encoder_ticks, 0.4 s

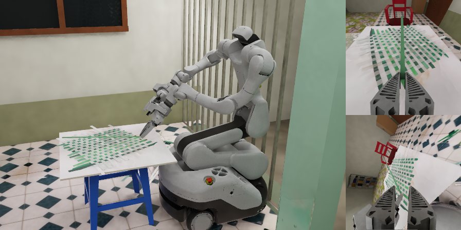R joints -123 -65 24 -134 132 6 -25, 488 -283 143, 79 24 -56, -42 -45 -79, 48. L joints 54 -17 38 -86 -42 53 63, 561 -149 42, 64 -8 -76, -10 -99 1, 15. Camera 1017 1619 835, -33 -88 -34, -94 35 0
647,1313,2319,525,3556,2117,1760,48,2666,1852,2476,1073,1566,2652,2764,15

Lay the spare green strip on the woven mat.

647,1313,2319,525,3556,2117,1760,50,2669,1821,2460,1111,1610,2638,2753,10
